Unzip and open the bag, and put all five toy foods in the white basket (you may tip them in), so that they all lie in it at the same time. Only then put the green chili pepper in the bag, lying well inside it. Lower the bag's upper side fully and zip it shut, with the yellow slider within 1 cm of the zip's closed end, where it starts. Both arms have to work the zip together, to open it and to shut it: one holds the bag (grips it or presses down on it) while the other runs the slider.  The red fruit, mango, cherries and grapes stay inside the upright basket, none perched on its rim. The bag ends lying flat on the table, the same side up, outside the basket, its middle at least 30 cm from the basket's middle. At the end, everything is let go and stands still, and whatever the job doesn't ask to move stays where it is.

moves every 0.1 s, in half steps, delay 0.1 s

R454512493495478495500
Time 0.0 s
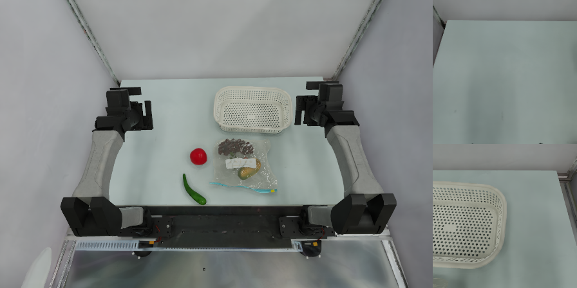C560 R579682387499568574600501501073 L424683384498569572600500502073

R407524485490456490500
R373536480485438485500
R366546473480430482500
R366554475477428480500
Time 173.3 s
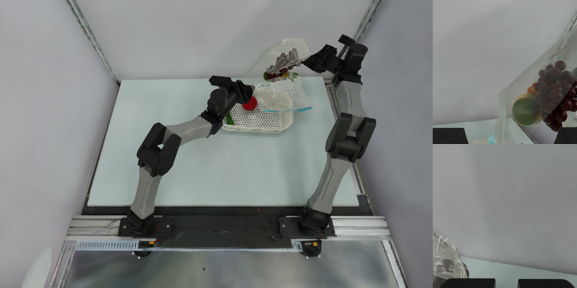C560 R581668450435509576563561547000 L531677425559496581570453446026

R489538498467492519500 L483442495461496500490
R488536492471492516500 L481446498462496494490
R484534491472490514500 L478446501461498490490
R478536484472488514500 L468452503460496486490
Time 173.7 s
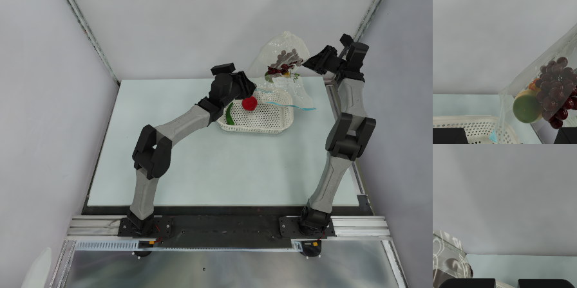C560 R581670449435515575560570539000 L532674422560517578571444458026

R475540477472488512500 L464460504461496482490
R473550471472492512500 L460474504461496480490
R473548467473494510500 L458480505459496478490
R468550456473496508500 L452482504460496474490
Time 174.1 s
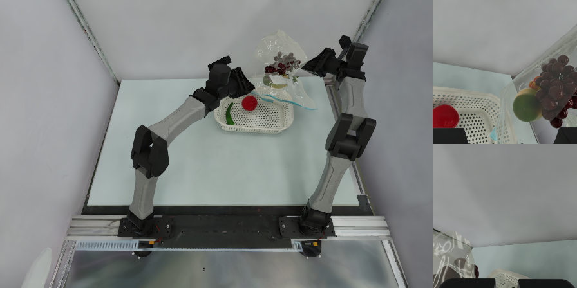C560 R580673445432520571556577531000 L529675418564536568567430474026

R462544447473498506500 L447480503461494471490
R454546436474500503500 L437488491461494471490
R446554428472500502500 L423498482457490472490
R450550445478496503500 L430488490472486481490
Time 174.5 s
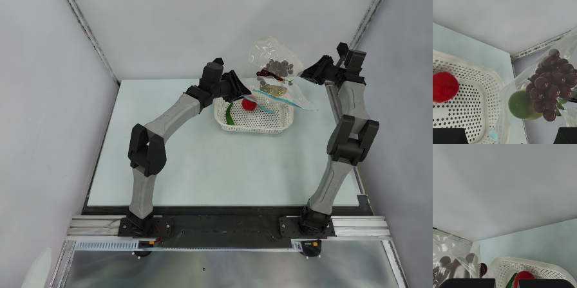C560 R577677438434526570555580523000 L526680413572543555558420487026

R448546446480496502500 L427480491476482483490
R446548436478498503500 L419482484478482484490
R448546439480498502500 L421480486481480486490
R448546437475500499500 L417480487481482486490
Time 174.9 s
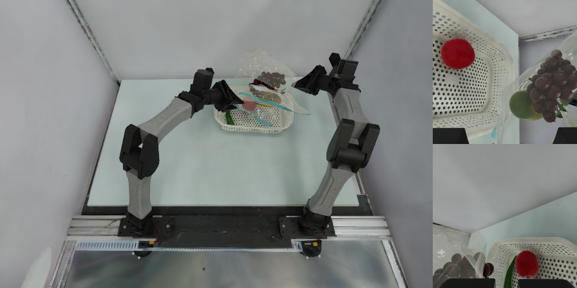C560 R570682427434533567556582515000 L518686405577548543551414505026

R449550431466502495500 L413482486479480486490
R456550436464502493500 L418482491483480489490
R456548436467502491500 L418480489483480489490
R457548431467502489500 L415482483484480491490
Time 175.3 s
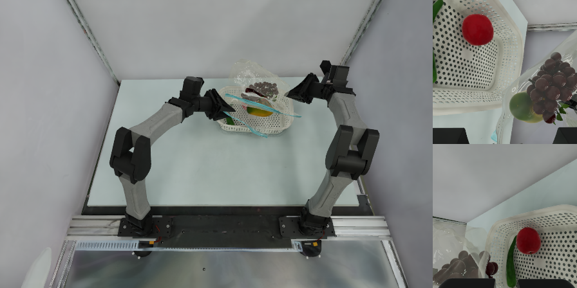C560 R563685418435543562557582504000 L510689397580549534545413519026

R456550427467504487500 L414482481484480491490
R456546427467504487500 L412480480484480493490
R455548424465504487500 L413480473484480493490
R457552421463504487500 L414480469486480493490
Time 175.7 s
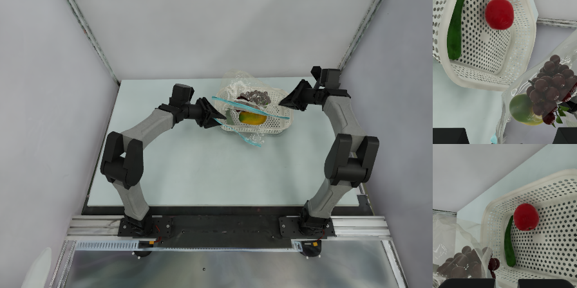C560 R555687407437554556562578494000 L500692389582550527541415533025

R457554421461506488500 L415482465489482494490
R458556419460508486500 L416482462491484494490
R462558418460508486500 L422480459493486495490
R466562417460508484500 L427484456495486495490
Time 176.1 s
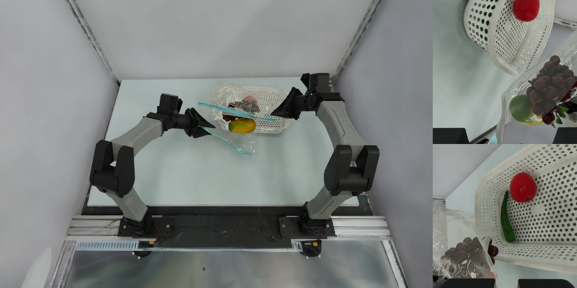C560 R548688396440563549566574485000 L491694381583551524537418544025

R470564416458510484500 L431490453497488495490
R475564421460510486500 L436494458499488496490
R477568421462508485500 L438504458500488498490
R479572419462508485500 L441512453500490500490
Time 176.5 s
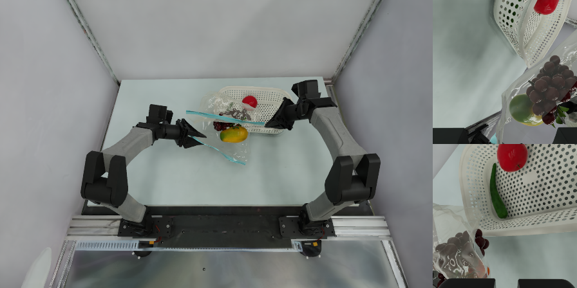C560 R541691383444573539569567474000 L482697370585549520533422553025

R481570420462508485500 L446512456500490500490
R483568418462508485500 L450516455500492500490
R487562421464508485500 L453516459502492502490
R488558425466508485500 L455518462504492501490
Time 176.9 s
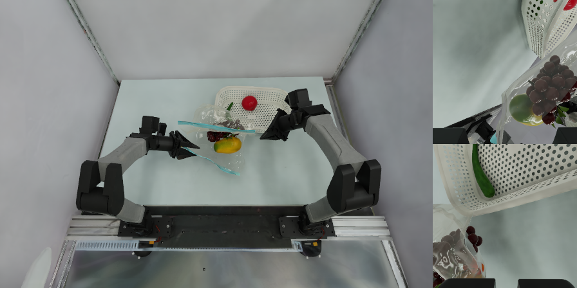C560 R536696371447579530572561466000 L476702359586549516530426561025

R497550446473508487500 L463508479509492502490
R500546451475506487500 L468506484509492504490
R502542453475506487500 L470504486509492504490
R500542451475504487500 L472504485507492505490
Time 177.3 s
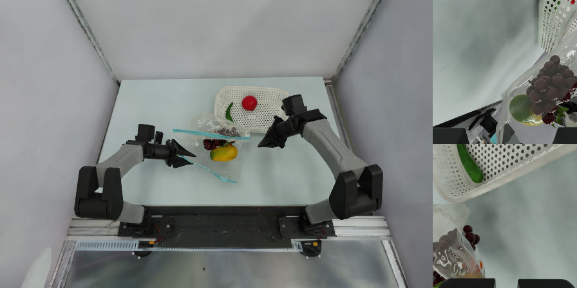C560 R534698365450582526573557461000 L474704354587548515529427562025

R501540455477504488500 L473504489507490505490
R503540458477504488500 L476504493509490506490
R504540460478504490500 L476502495509490506490
R505540464480504490500 L477502497508492507490
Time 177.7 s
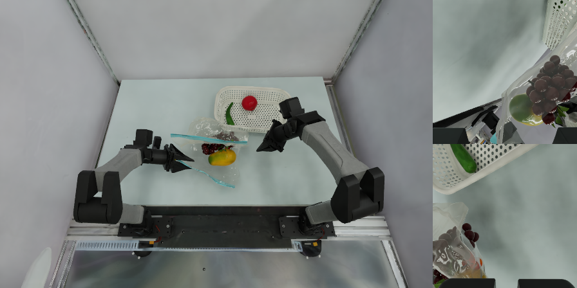C560 R533698362451584524573555459000 L472706350587547515528428564025

R504540462479502488500 L477504497508492507490
R504540462479502488500 L477504499508492507490
R508540468481502490500 L478502503509492506490
R509540476483502489500 L481500508511492506490
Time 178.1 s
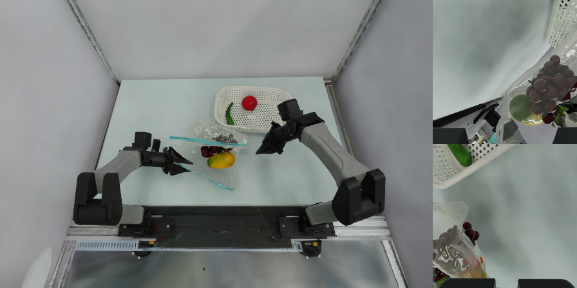C560 R533698359451585522573553457000 L471707348587547513528430565025

R510540478483502489500 L482498510511492506490
R510540478483502489500 L484498510509492506490
R510540478483502489500 L484498512510490508490
R510540478483502489500 L484498512510490508490
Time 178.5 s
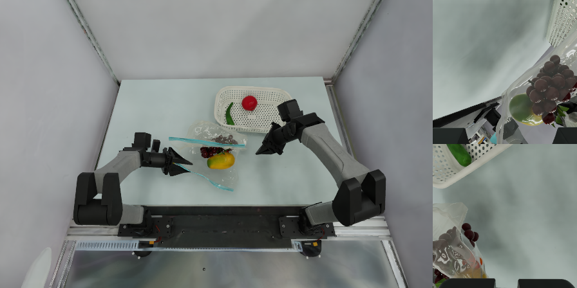C560 R533699358452585521573552456000 L471706348587546514527428564025

R507532484486502493500 L486502511508492509490
R505522493491502496500 L489506508504494507490
R502516498493500497500 L493508506501496506490
R502512498493500497500 L496504503
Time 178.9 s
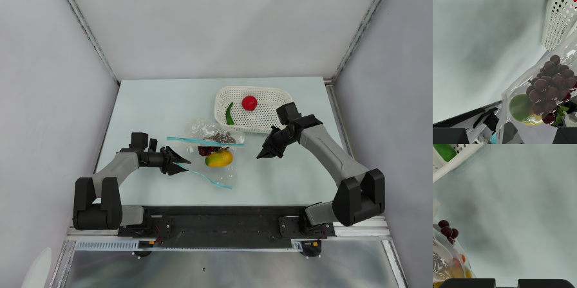C560 R534701356454587518574548454000 L469706349586548518527427563025

R500508500
R500504500
hold
hold
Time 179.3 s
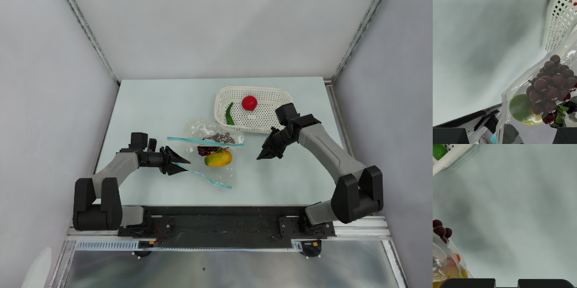C560 R534703356455588515575546452000 L469706349585549519528427563025

hold
L496518503504510501490
L491536506509522502490
L488550511513530503490
L488546521523536501490
L489536527529534500490
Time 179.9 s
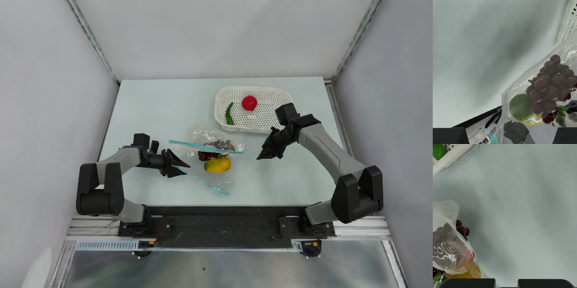C560 R534703356455588515575546452000 L467715348585552509537429560025

L491532526528530498490
L494522518522522497490
L497518515516514497490
L499516515511508496490
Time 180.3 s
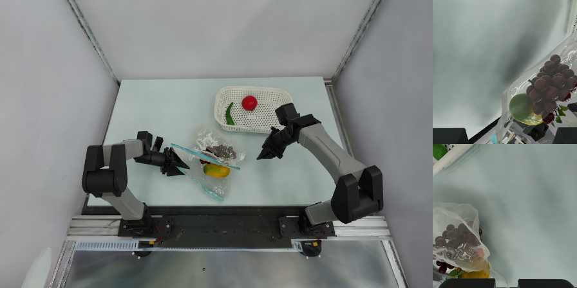C560 R534703356455588515575546452000 L466720350585552504544425549025

L501510514505504497490
L501510516
L503512514
L502516512
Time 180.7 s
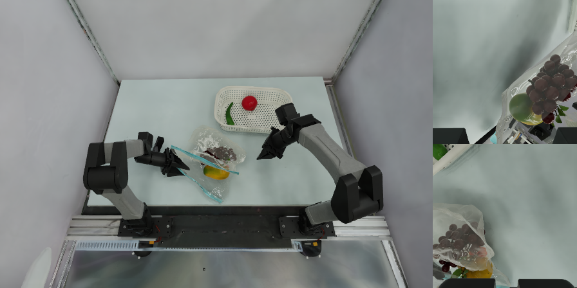C560 R534703356455588515575546452000 L466722350586552503545423545025

L502514510
L501518506496500499514
L501522504
L501522504496500501527
